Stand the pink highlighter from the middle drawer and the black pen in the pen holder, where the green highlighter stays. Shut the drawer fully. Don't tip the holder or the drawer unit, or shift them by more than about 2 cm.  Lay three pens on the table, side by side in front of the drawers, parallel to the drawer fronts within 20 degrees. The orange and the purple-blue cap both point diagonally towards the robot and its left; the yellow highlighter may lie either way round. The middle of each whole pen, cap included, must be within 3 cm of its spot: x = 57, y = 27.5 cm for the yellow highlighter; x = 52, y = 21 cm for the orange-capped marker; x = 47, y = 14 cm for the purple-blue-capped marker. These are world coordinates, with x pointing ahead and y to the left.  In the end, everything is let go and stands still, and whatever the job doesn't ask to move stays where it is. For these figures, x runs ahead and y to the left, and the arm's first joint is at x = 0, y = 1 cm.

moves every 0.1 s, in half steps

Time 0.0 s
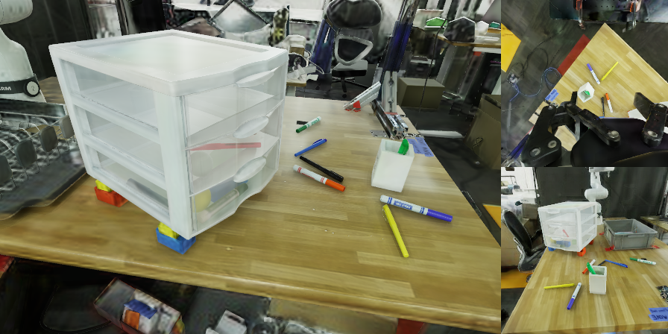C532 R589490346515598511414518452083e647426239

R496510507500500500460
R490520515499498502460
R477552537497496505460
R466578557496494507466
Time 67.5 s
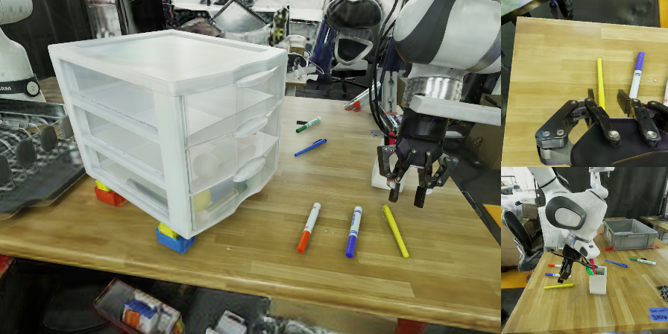C532 R576587361485589456402492516038e609438313

R489526511498490501500
R489522511498492501500
R490520511500494500500
R491518513
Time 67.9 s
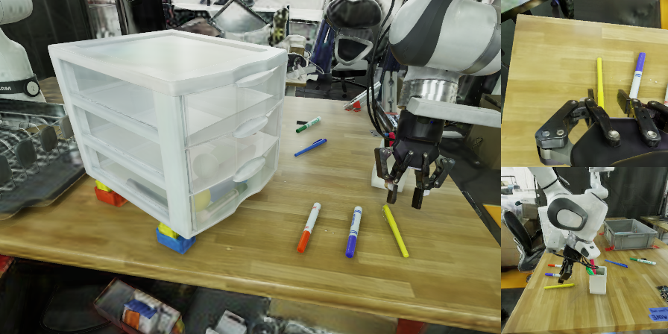C532 R575588361486588455401491514038e608440314

R495518512
R496514509
R500508506
R501502504
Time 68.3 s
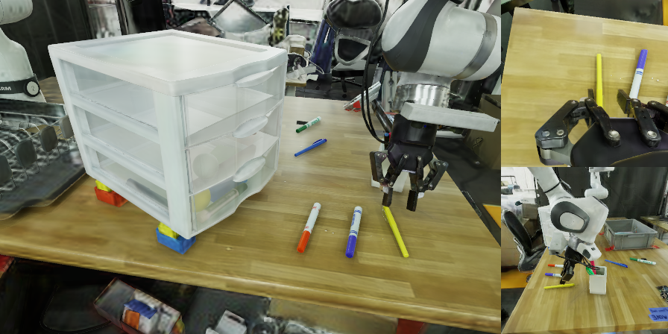C532 R574591362487588455401492511038e606442316

hold
R502494499
R499494498
R499496496
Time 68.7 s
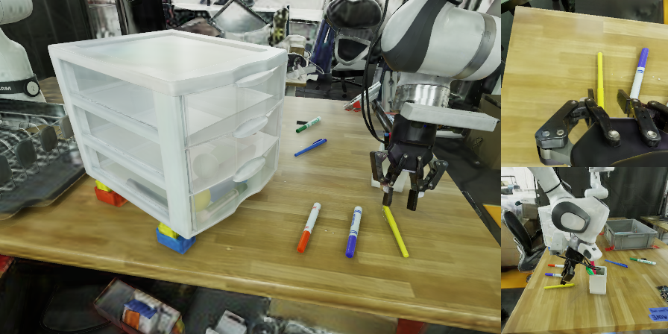C532 R574591363488588455401492511038e606442316

R499496496
R499496496
R499496496
R499496496
R499496496
R497504490
R496512486
R495530474
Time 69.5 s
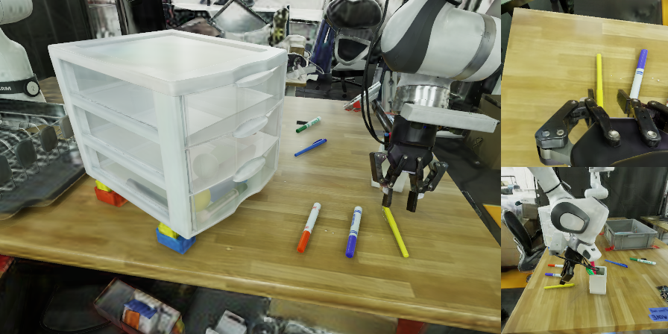C532 R574591361487588454401492512038e606442316

R494548469501498502500
R493552473
R492554479
R494542491504500499495
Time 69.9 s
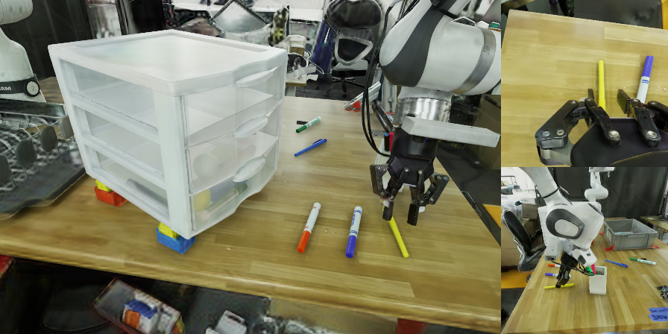C532 R573596357487587453401491511037e604443316

R496532499504500499495
R495522503504500499492
R495516505504500501495
R495516505502500501491
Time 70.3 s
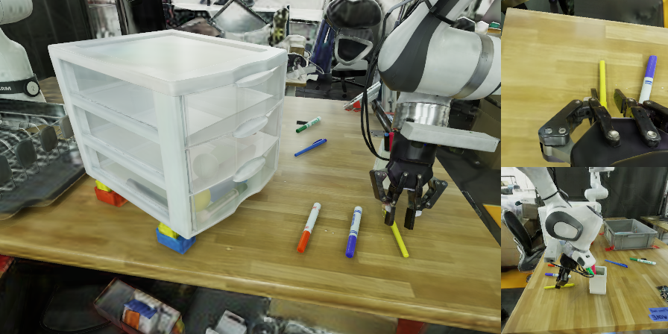C532 R573597356487587453401491511027e604444317

R495516505502500501495
R497516503502500499474
R499512502502500499478
R501506502500500500480
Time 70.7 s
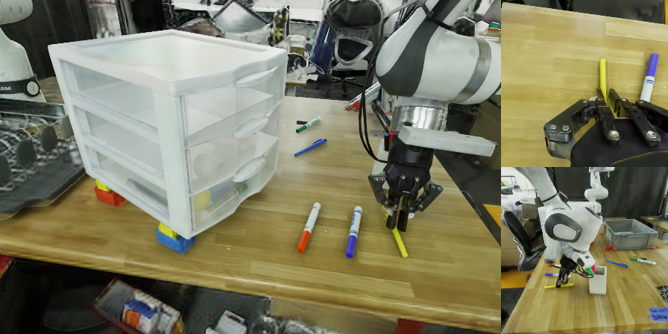C532 R573599356487588454401491511010e603445317

R501502502500500500489
R502488508500500500492
R502478514500500500492
R494454524502504506492
